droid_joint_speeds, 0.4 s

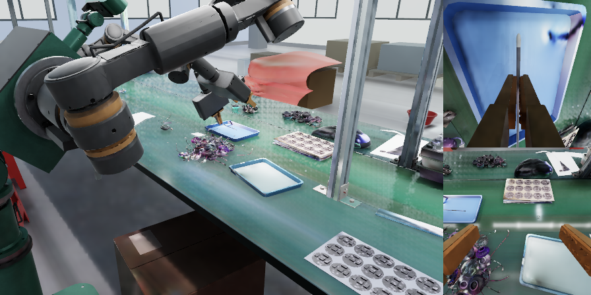R joints 64 81 144 109 41 -69 -59, 537 -148 219, 79 0 -61, 0 -100 0, 71. L joints -67 93 60 -45 39 -49 64, 695 164 46, 40 -2 -91, 91 -6 40, 2. Camera -172 -891 479, 59 71 -38, 77 -64 0

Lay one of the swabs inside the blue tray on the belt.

[0.00, 0.00, 0.00, 0.00, 0.00, 0.00, 0.00, 0.01, 0.06, 0.02, 0.02, 0.03, 0.00, 0.03, 0.00, 1.00]
